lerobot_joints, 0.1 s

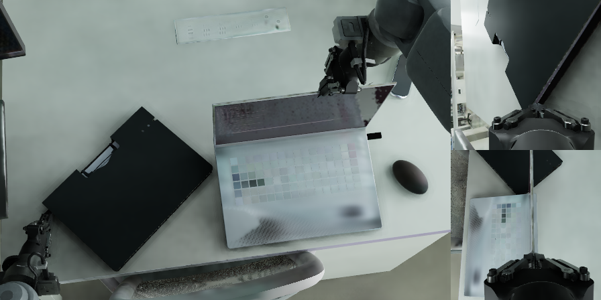R joints 50 56 -111 53 55 -2 -69, 644 -286 293, 7 26 -96, 100 -2 7, 5. L joints 52 -51 -1 -75 51 4 11, 591 311 14, 82 -15 -55, -54 10 -84, 0. Camera 177 -24 1247, 37 -6 -93, -16 -99 0
{"right_j1.pos": 50.3, "right_j2.pos": 55.5, "right_j3.pos": -111.4, "right_j4.pos": 52.5, "right_j5.pos": 55.0, "right_j6.pos": -1.9, "right_j7.pos": -69.0, "right_grip.pos": 5, "left_j1.pos": 52.3, "left_j2.pos": -51.4, "left_j3.pos": -0.5, "left_j4.pos": -74.9, "left_j5.pos": 51.4, "left_j6.pos": 4.0, "left_j7.pos": 10.6, "left_grip.pos": 0}

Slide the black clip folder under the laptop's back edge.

{"right_j1.pos": 50.3, "right_j2.pos": 55.5, "right_j3.pos": -111.4, "right_j4.pos": 52.5, "right_j5.pos": 55.0, "right_j6.pos": -1.9, "right_j7.pos": -69.0, "right_grip.pos": 0, "left_j1.pos": 48.8, "left_j2.pos": -54.0, "left_j3.pos": 0.8, "left_j4.pos": -72.5, "left_j5.pos": 52.4, "left_j6.pos": 3.8, "left_j7.pos": 11.5, "left_grip.pos": 0}
